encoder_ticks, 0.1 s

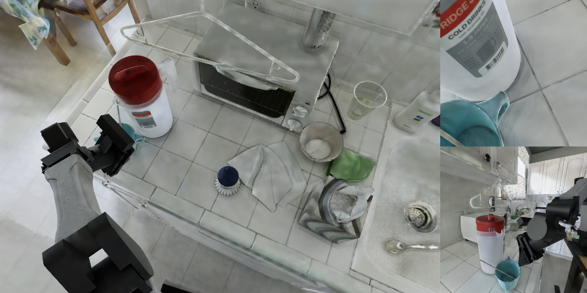R joints 51 125 99 -44 40 78, 367 331 74, 67 -20 -72, -48 -85 -21, 32. Camera 155 -15 800, 39 11 -91, 26 -96 -1
2628,3471,3169,1552,2505,2937,32

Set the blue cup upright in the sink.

2606,3495,3171,1630,2491,2904,32
